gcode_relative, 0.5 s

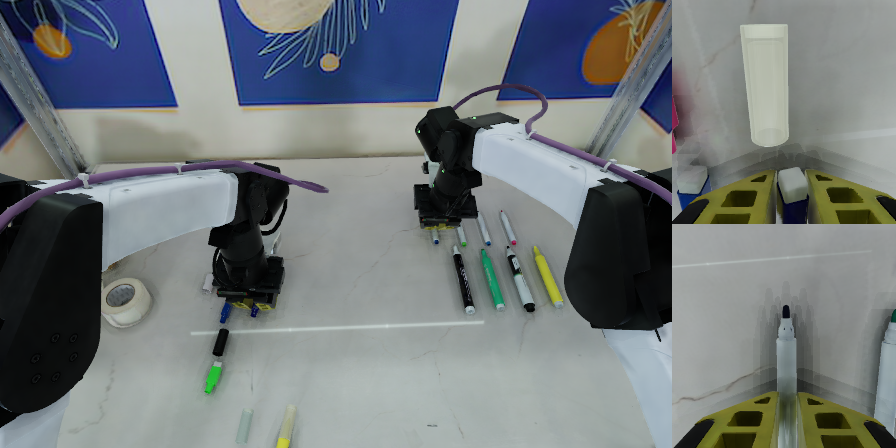R 540 -168 16, 26 -2 -97, -6 -100 0, 8. L 384 151 12, -1 0 -100, -11 -99 0, 13. Camera 40 38 560, 68 -3 -73, -4 -100 0

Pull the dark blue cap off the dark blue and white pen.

T1 G91 G1 X2.1 Y0.4 Z1.0 A0.0 B0.0 C0.0 S0.0
T2 G91 G1 X0.0 Y0.0 Z0.0 A0.0 B0.0 C0.0 S0.0
